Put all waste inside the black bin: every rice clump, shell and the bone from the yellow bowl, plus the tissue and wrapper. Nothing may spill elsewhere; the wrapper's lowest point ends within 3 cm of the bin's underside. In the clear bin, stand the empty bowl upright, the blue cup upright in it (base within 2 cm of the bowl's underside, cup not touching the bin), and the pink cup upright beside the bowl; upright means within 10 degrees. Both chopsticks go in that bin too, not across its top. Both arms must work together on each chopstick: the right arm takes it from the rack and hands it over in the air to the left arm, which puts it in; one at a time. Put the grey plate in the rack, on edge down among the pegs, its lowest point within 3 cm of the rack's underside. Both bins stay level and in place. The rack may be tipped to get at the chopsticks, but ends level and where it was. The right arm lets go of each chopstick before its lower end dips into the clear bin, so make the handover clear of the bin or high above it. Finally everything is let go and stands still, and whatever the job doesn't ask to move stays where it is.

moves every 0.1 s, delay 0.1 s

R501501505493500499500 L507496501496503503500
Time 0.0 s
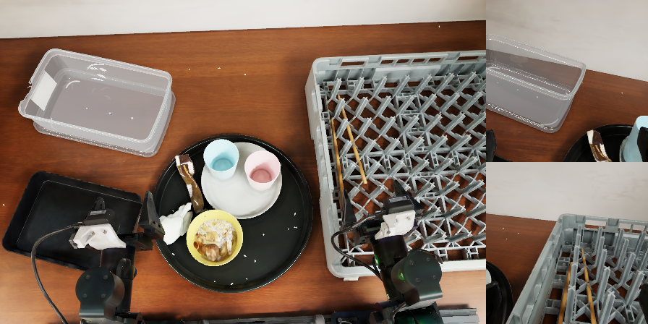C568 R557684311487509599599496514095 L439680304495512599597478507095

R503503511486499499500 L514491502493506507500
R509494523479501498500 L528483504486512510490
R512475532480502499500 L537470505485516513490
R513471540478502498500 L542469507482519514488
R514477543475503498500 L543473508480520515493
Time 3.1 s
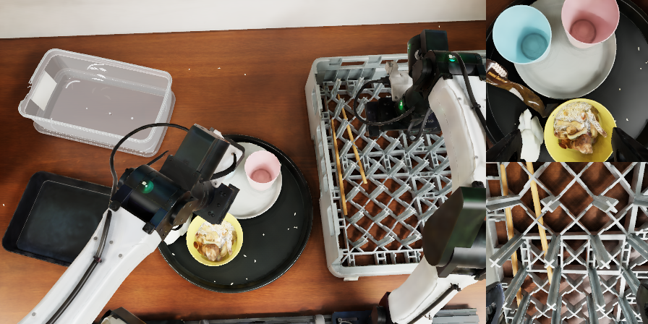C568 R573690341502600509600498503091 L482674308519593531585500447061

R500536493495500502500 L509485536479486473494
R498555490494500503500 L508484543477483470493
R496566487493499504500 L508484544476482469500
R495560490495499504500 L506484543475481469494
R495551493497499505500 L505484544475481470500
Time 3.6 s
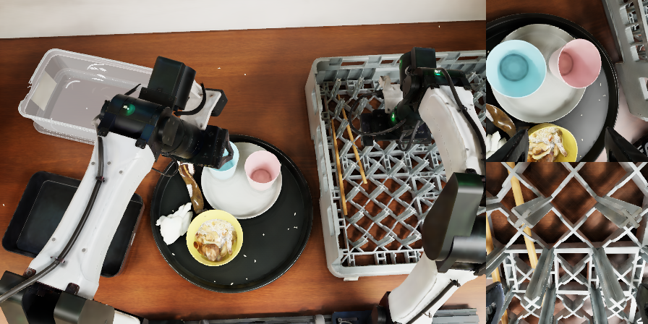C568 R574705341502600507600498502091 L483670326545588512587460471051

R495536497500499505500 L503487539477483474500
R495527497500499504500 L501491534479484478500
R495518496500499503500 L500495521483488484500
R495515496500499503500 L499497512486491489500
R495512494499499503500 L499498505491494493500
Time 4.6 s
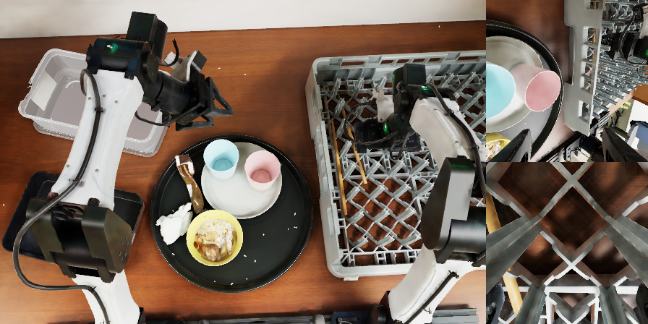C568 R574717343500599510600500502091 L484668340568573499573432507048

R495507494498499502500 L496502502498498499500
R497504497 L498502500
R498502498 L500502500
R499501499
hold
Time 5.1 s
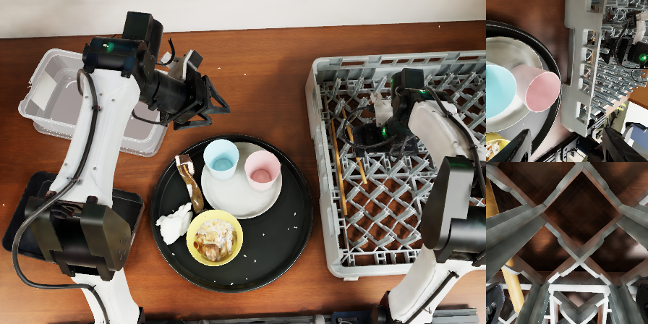C568 R573718341498600508600502502091 L483668341569572500572431509048

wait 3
R503500501500500496500
R507501501501500492500
R509501501501500491500
R509500499500500491500
R512496499500501486500
R517494500501501481500
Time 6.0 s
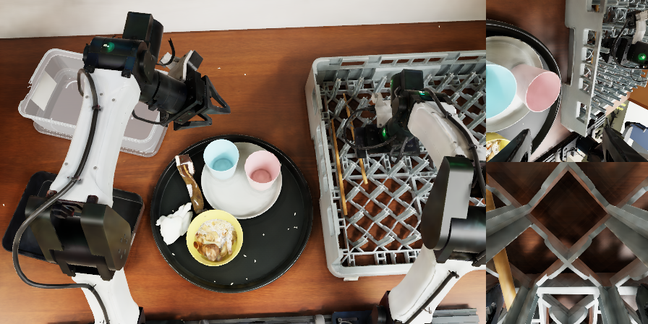C568 R576719341503600509600497502091 L483668341569572499572431510048

R520492501501501479500
R524492501502502480500
R525495500502503481500
R526499500501504483500
R525499499501504484500
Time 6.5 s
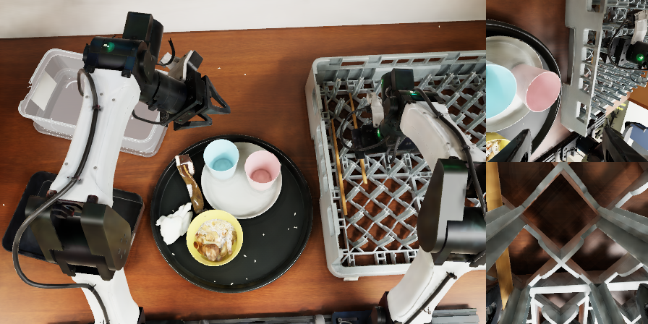C568 R577718342514599510599486505091 L483668341569572499572431510048

R525498499501504485500
R525496499501504486500
R525495499500505486500
R525489502500505484500
R525482506500505483500
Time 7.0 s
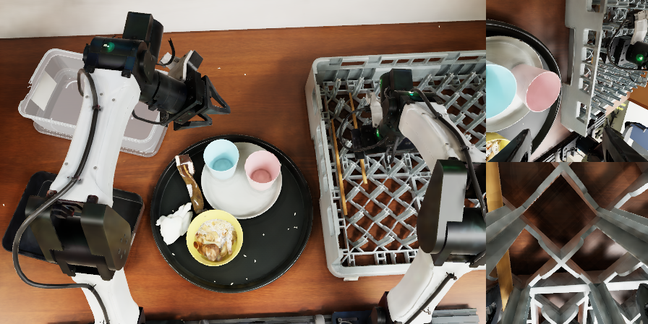C568 R577718342515598510599485505091 L483668341569572499572431510048

R524469512500505480500
R524457520501504478500
R523448527504504477500
R522445530506504477500
R522456524506504480500
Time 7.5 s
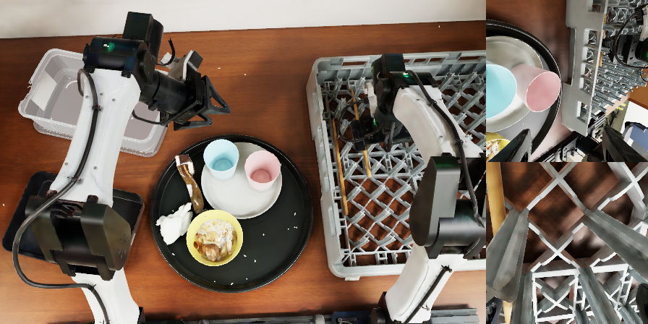C568 R577709344526597504596474507091 L483668341569572499572431510048

R522467517506505484500
R518479507505505486485
R513484502504505487485
R511485502504504488480
R510487501504504489487
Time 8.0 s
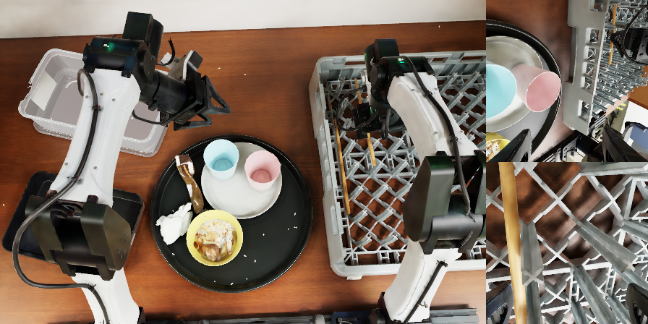C568 R576704348532595506594468506074 L483668341569572499572431510048

R510488501503504489481
R510489500503504489487
R509490500503504490481
R509492500503504490487
R508493500502504490481
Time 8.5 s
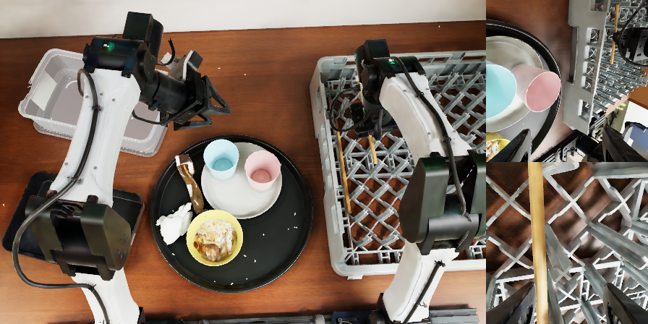C568 R573704348533594507594467506044 L483668341569572499572431510048

R508494499502504490487
R507495499502503490481
R507495499502503491487
R509495499501503491485
R512495500501504491491
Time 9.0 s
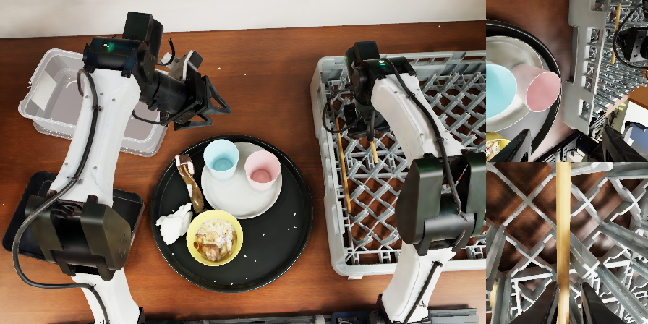C568 R570704348534594508594466506013 L483668341569572499572431510048

R509497500501503495500
R505499500501503498500
R503500499501503500500
R500500499500503501500
R497501499500502503500
R494500499500502504500
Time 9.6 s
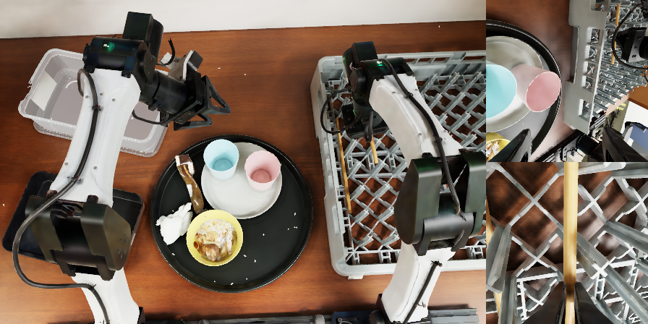C568 R569705347533594507594466505007 L483668341569572499572431510048

R493501499500502505500
R492500499500502505500
R493500500500502504500
R496499500501502502500
R498498500
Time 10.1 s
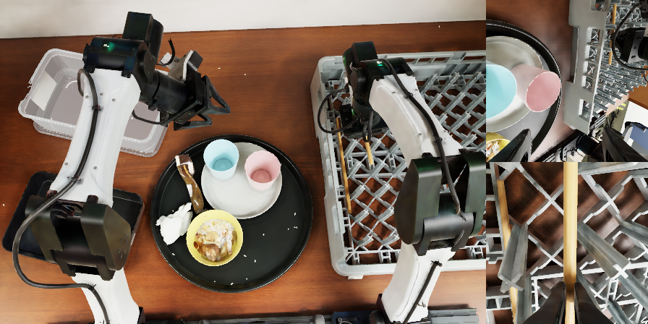C568 R566706347527596506596473505007 L483668341569572499572431510048

hold
hold
hold
hold
R501498500
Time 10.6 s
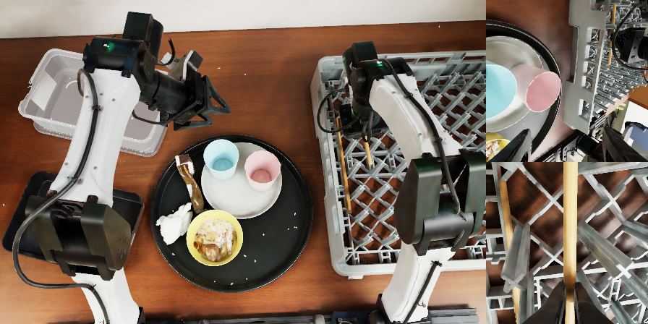C568 R566706347526596506596473504007 L483668341569572499572431510048

R501498500
hold
hold
hold
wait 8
R498485505502500501500
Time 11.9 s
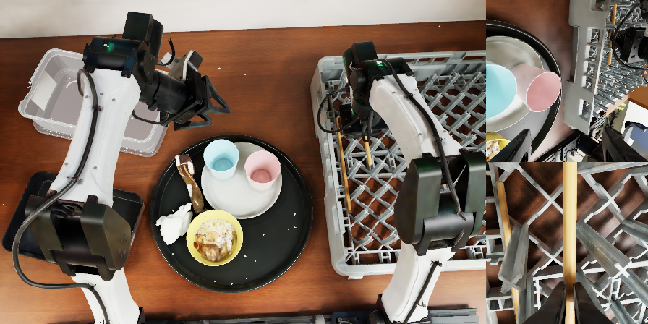C568 R566706347527596506596473503007 L483668341569572499572431510048

R496471509504500502500
R485445514507501509500
R474426518510501515500
R451437497505502525500
R431457474498502532500
R414476459494502538500
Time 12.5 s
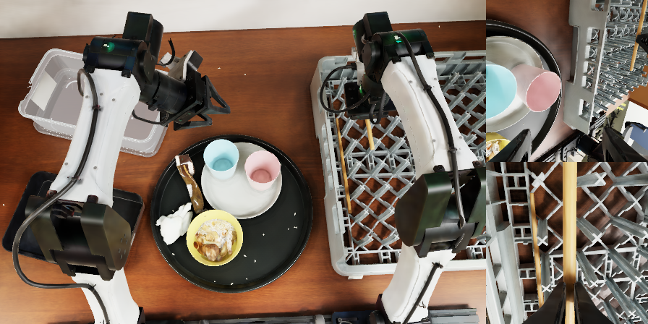C568 R562688349519598510598481500007 L483668341569572499572431510048

R405481459495502541500
R406484457494504542500
R407485459493505542500
R411488459492505540500
R414490458492504539500
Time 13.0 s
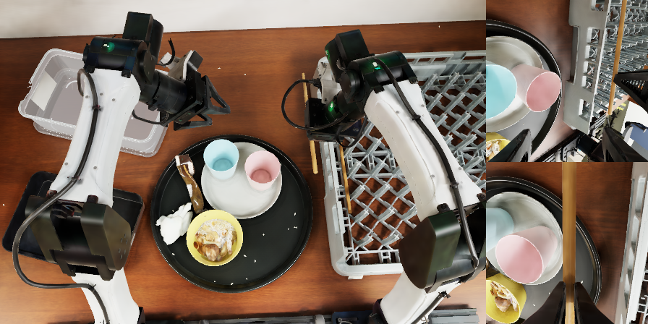C568 R528682332472596505596528498007 L483668341569572499572431510048

R425490464494503534500
R434489470495501530500
R451485484499500523500
R464483493502499518500
R478486496501499512500
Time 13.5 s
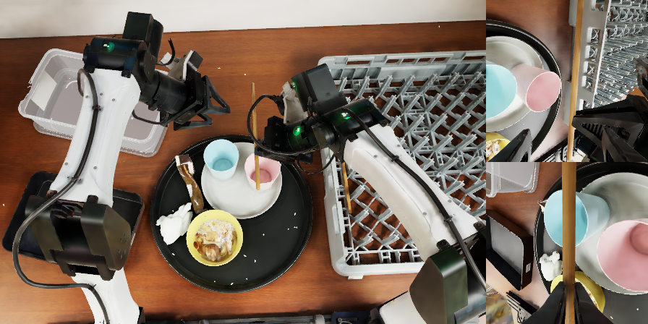C568 R503681325441580510580559497007 L483668341569572499572431510048

R487490493498498508500
R491493491497498505500
R492494492498497504500
R492494493499497504500
R492494493499497504500
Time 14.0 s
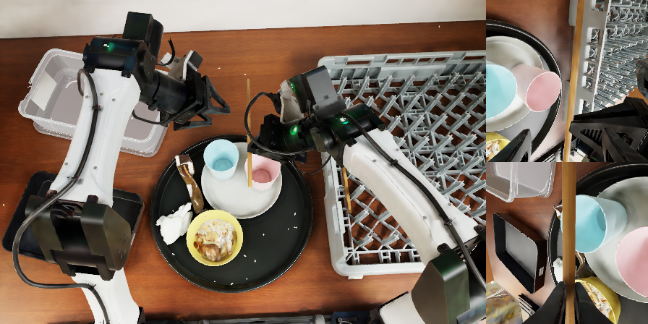C568 R499679326436576512576565496007 L483668341569572499572431510048

R493495494499497503500
R496496496500498502500
R498497499
R499498500
hold
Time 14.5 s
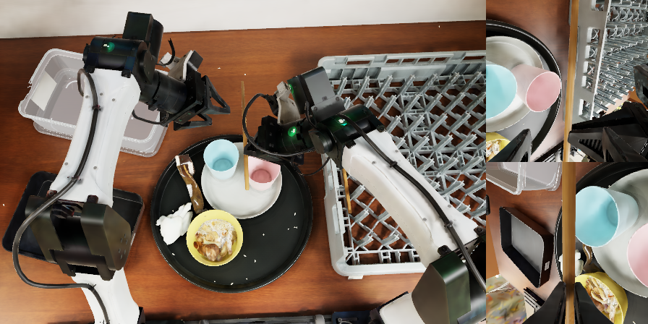C568 R498678324433574510574567497007 L483668341569572499572431510048

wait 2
L518518493498502501500
L535535486496504503500
L542538488497504502500
L541527494501503500500
L524510503504500499500
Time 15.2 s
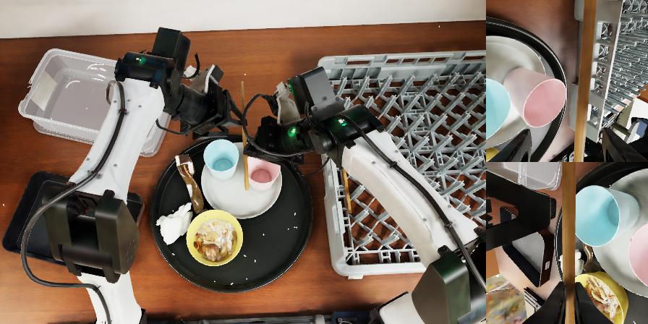C568 R498678324433574510574567497007 L491678340568574496574433507048

L511502505504498499500
L505498503502498499500
L503498499
L503497497500499500460
L503497497500500500460
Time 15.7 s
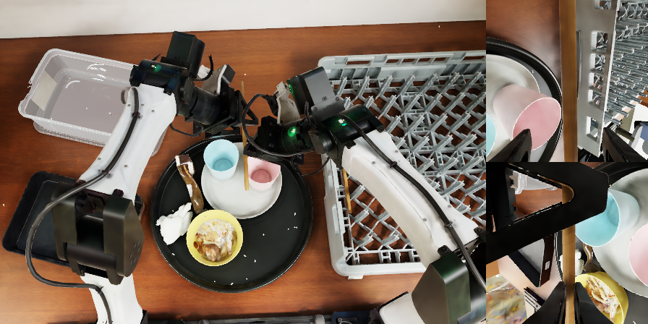C568 R498678324433574510574567497007 L496681342569573500573431503037

L503497497500500500474
L502497498501500500492
L501497498501500500494
L501498498501500500494
L501498498501500500494
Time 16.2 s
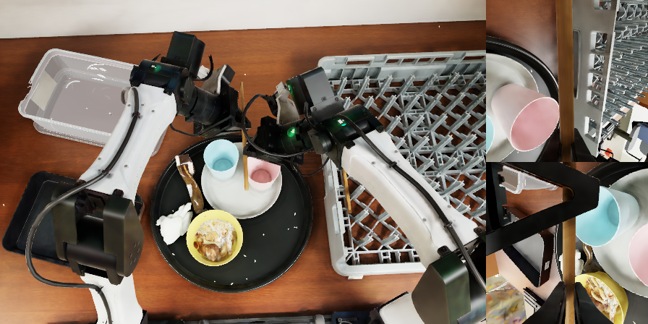C568 R498678324433574510574567498007 L497681342569572499572431504006

L501498498
L500498498
L501498498
L501498498
L501498498
L501499498
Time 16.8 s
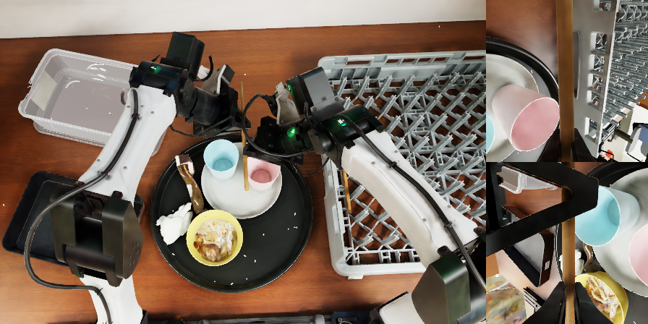C568 R497678324433574509574567498007 L496681342569573500573431504006

L501499499
L501499499
L502499499
L501499499
L501499499
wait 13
R500499501500500500518
R500500501500500500518
R500502498499500500510
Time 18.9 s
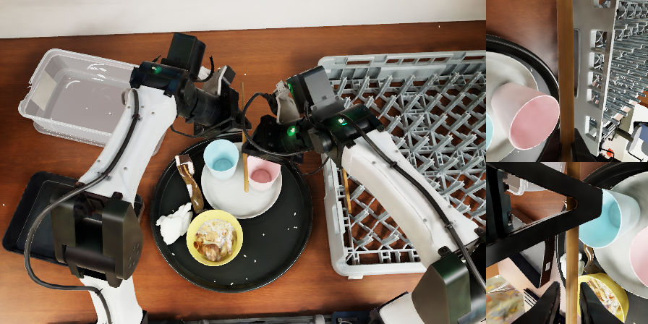C568 R497677325433574511574567498019 L497681341569573499573431503006

R501506496 L496500504
R501506496 L496500504
R501506496 L496500504
R510495499502498499500 L497500503
R520485503506497499500 L497500503
R545482509509498491511 L497501503500498502494
R564477517513499484511 L496501504499497502494
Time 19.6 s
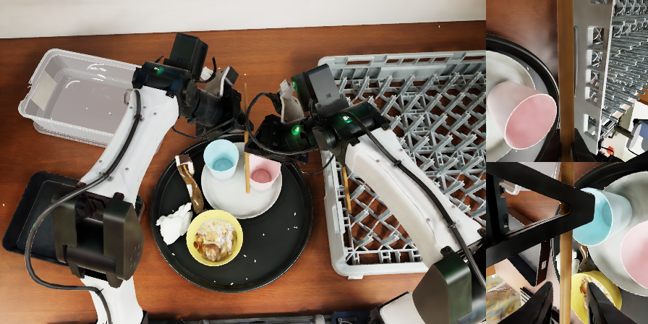C568 R502677325435576510576565498027 L498681341569572499572431503006

R578490516512499475521 L481504510497489504494
R585507511508497468516 L466507516495482506494
R589520505503496464524 L444510526494472508494
R590524505501495462517 L430512530493465509494
R586526505499495464523 L422512534493460509494
